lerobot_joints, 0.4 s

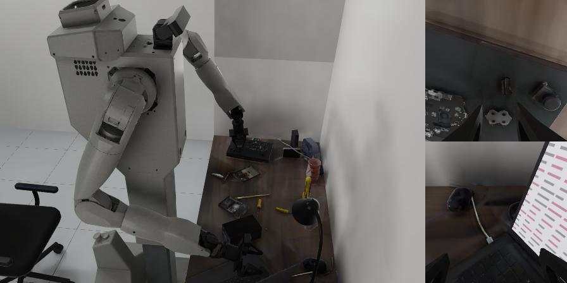R joints 26 -3 -1 97 -4 -1 0, 452 -246 115, 94 -1 -35, -1 -100 0, 89. L joints 34 78 -89 -82 4 8 29, 343 588 61, 10 1 -99, -99 -9 -10, 32. Torso joints -114. Base. Camera 376 -1240 1334, -8 82 -56, 100 10 0
{"right_j1.pos": 26.5, "right_j2.pos": -3.3, "right_j3.pos": -0.7, "right_j4.pos": 96.9, "right_j5.pos": -3.7, "right_j6.pos": -0.9, "right_j7.pos": -0.1, "right_grip.pos": 99, "left_j1.pos": 34.0, "left_j2.pos": 77.8, "left_j3.pos": -88.8, "left_j4.pos": -82.4, "left_j5.pos": 3.8, "left_j6.pos": 7.8, "left_j7.pos": 28.5, "left_grip.pos": 35, "t1.pos": -114.2, "forward.pos": 0.0, "left.pos": 0.0, "turn_left.pos": 0.0}

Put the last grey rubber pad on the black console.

{"right_j1.pos": 26.5, "right_j2.pos": -3.3, "right_j3.pos": -0.7, "right_j4.pos": 96.9, "right_j5.pos": -3.7, "right_j6.pos": -0.9, "right_j7.pos": -0.1, "right_grip.pos": 99, "left_j1.pos": 35.7, "left_j2.pos": 78.5, "left_j3.pos": -88.1, "left_j4.pos": -88.3, "left_j5.pos": 1.5, "left_j6.pos": 12.4, "left_j7.pos": 32.1, "left_grip.pos": 36, "t1.pos": -114.2, "forward.pos": 0.0, "left.pos": 0.0, "turn_left.pos": 0.0}
